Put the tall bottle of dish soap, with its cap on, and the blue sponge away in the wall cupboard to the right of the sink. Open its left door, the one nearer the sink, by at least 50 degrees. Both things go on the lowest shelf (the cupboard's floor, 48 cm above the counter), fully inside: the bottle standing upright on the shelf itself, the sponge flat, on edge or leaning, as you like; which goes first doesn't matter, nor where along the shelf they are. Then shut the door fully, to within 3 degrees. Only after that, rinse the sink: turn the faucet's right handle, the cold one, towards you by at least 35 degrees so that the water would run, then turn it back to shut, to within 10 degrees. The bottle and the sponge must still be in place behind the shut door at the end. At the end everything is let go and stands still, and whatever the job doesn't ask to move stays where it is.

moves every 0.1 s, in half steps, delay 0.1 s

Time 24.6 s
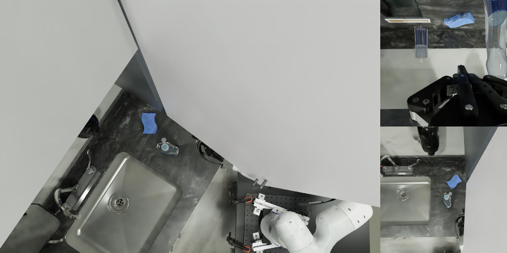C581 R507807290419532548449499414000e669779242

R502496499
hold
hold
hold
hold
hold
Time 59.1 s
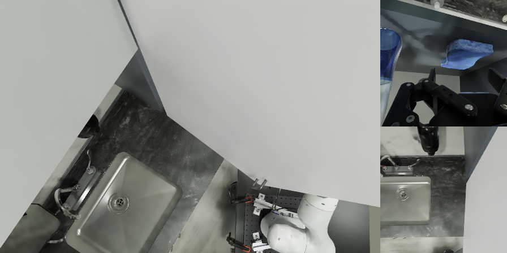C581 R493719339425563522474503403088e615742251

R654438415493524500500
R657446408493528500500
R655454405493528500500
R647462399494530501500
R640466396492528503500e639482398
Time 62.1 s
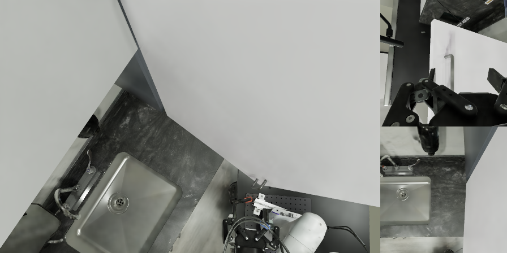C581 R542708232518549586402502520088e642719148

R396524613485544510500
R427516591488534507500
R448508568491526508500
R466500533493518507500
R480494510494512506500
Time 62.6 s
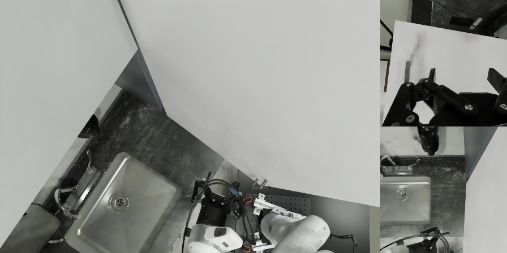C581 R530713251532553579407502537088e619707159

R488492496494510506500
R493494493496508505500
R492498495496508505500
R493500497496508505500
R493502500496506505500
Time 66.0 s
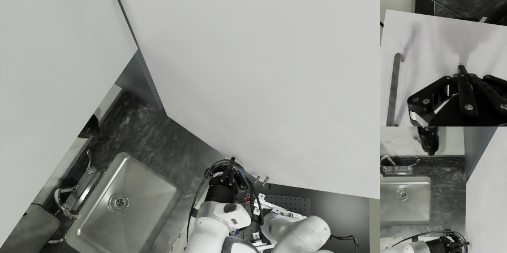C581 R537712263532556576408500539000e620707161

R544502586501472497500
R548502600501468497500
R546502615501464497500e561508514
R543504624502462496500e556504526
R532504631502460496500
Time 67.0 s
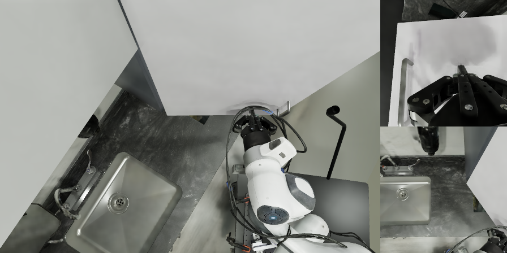C581 R552712304500557582400497502000e631707168

R444504644502460492500
R432502647500460493500
R417500646500462493500
R406500644502462492500
R393498638504462491500
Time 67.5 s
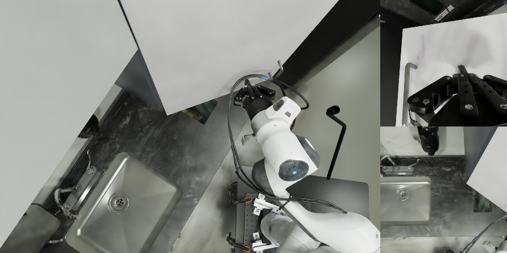C581 R546713327481559579402496479000e625705182

R385496633504462491500
R383494618506466491500
R384492606508470490500
R392492587510474489500
R399492573510478489500
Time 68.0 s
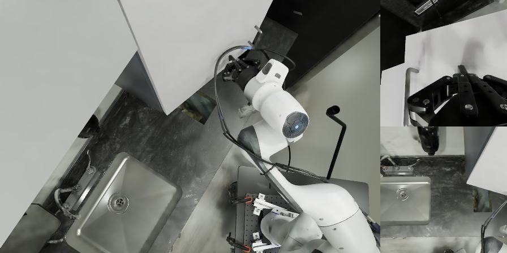C581 R533713345466560573408495461000e611705197

R413492557510482489500
R424492545508484490500
R434494534506488491500
R444496528506490491500
R456498520504492491500
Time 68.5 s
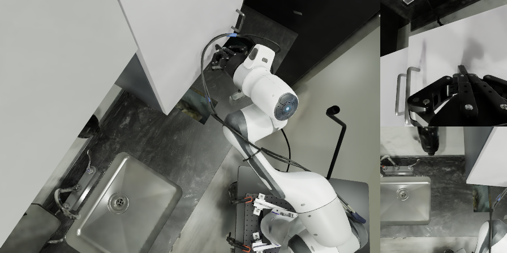C581 R524712352460558571411496454000e600707204

R465500515504494491500
R471500511504494491500
R474502507504496491500
R474504507502496492500
R474504507502496492500
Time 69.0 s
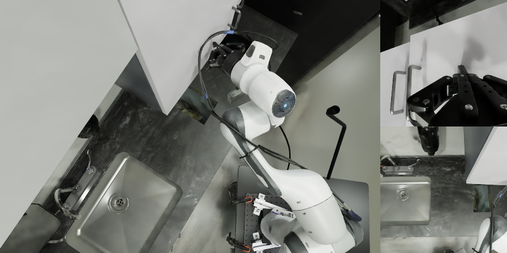C581 R523712354460558571412497453000e598708205

R475506506502496492500
R479506504501496494500
R487504501
R492502498
hold
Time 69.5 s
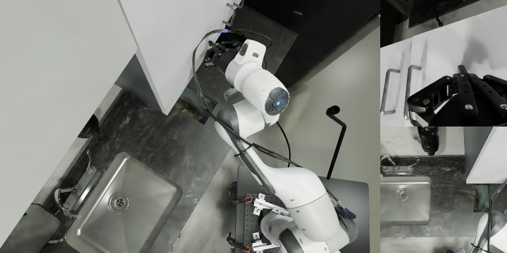C581 R519713355461558571413501451000e595709207

R504498495
R504498495
R504498495
R504498495
R504498495
R504498495
R504498495
R505500497
R505502497
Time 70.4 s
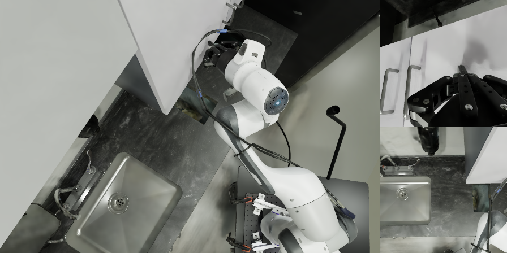C581 R519712355460558571413501451000e595709207

R503504498
R503504498
R501506497
R501506497
R511508484500498500540
R520510471499496498540
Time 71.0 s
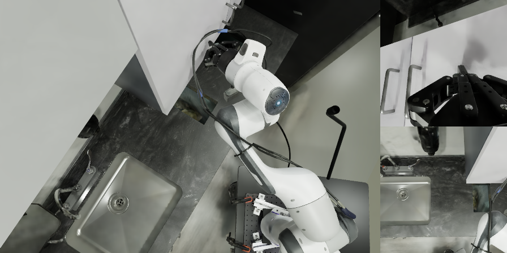C581 R520712354460559571413501451003e597708206

R518520434501488494540
R511530405501482490539
R490546372503472486529
R471556348504464483520
R455564337505458482510
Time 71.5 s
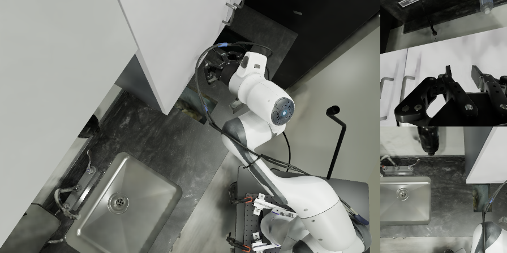C581 R519719339456563564420504440050e606706199

R448568334507456481500
R442570340510456482500
R440570349512456481500
R434570357514456482500e563504480
R427572369516456480500e547504492
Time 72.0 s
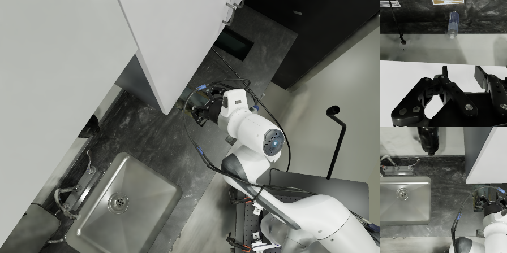C581 R506733309447569550442514420051e618704191

R416574381519454481500
R410576394521454480500
R400578412523452481500
R391578424526452481500
R378580442529452482500
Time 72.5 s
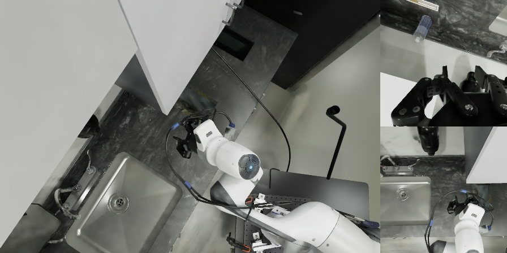C581 R489749284443573537474527407051e619704191

R367584454530452481500
R355586468532452483500
R348588480533454484500
R339584495535454485500
R333580505538454486500
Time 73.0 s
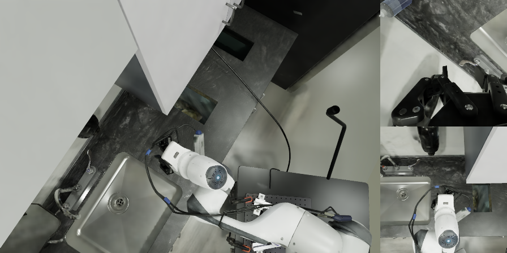C581 R466768271441576528511542410051e603705194

R327580514539456487500
R325582518540456489500
R324588516541456491500
R324594516542454492500
R328602516543456497500
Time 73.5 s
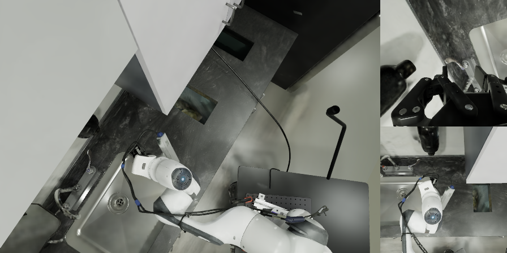C581 R440785266439576524542557429051e577713194

R333608515542456499500e350610532
R339614514542456507500
R341618510542456511500
R349622507543458516500
R355626506543460520500
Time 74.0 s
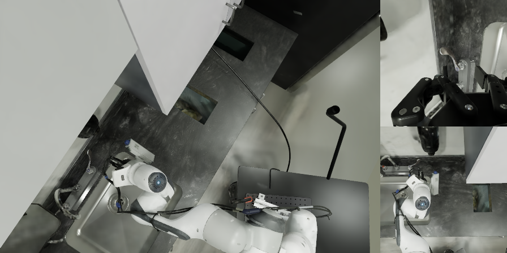C581 R415807261432570522561571463051e556730199

R373620509539466525500
R389610511535472530500
R413586519527482528500
R430562527521488527500
R451528535513496520500
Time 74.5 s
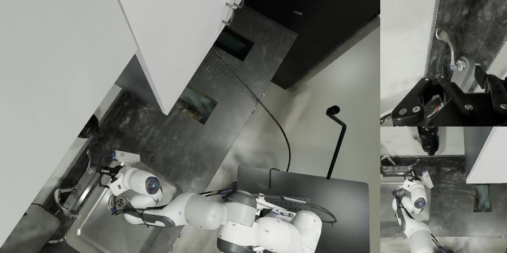C581 R399829255421558519558581493051e544749209

R466506536508500516500
R475492535503504512500
R480488529502504511500
R484490527502504511500
R487496525501504509500
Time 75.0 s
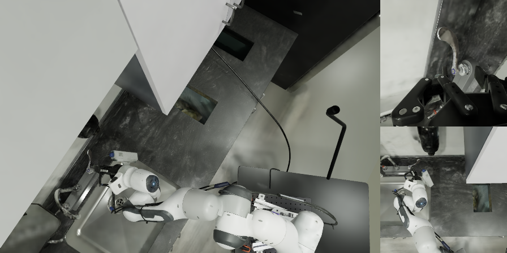C581 R396829257418554520555584496051e542756213

R491502522500504507500
R495504518
R495502508
hold
R497496495
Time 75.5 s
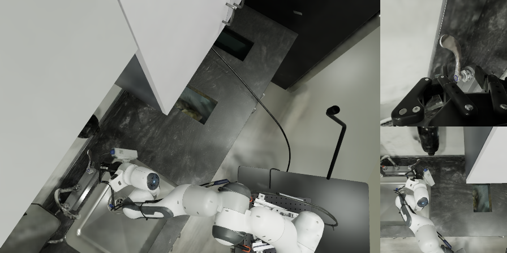C581 R395830260417551521552585496051e542759215

R500496496
R502498496
R503500498
R503500498
R503500498
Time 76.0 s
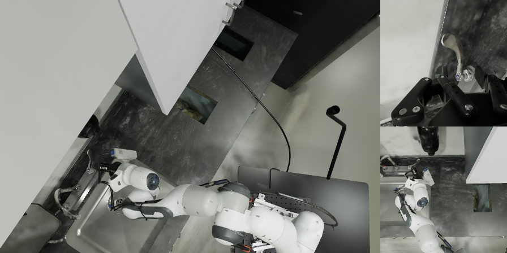C581 R394829260417551521551586495051e542759215

R503500498
R503500498
R503500498
R489510502
R477518505
R460526508
R445534513
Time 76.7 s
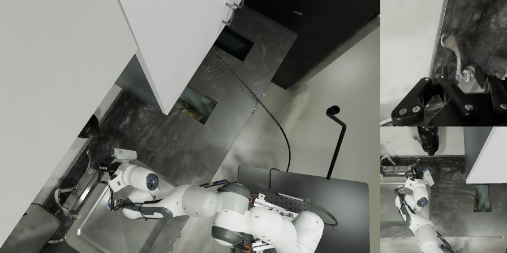C581 R393831260417552521552585495051e540762214

R441536516
R440536517
R446532515
R452526514
R455524512
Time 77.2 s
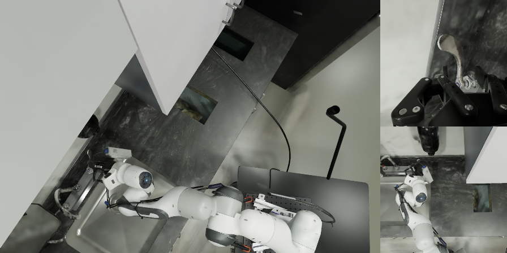C581 R386836262418553521553585495051e536773211

R460524511
R463524509
R468524509
R474518507
R482510504
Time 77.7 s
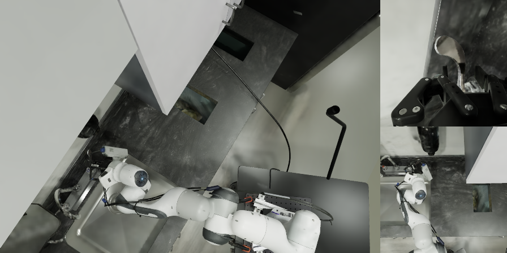C581 R381840263418553522553585495051e535785209

R488504503
R489502502
R492500503
R495502503
R497500502
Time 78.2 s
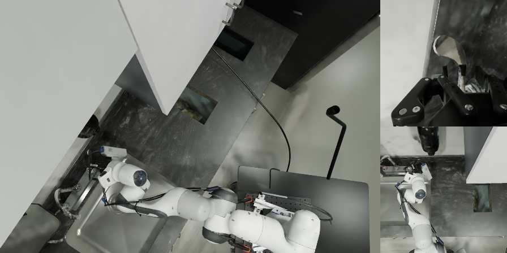C581 R380841263417552521552585495051e535791208

R497496502
R497494502
R498494501
R500496500
hold
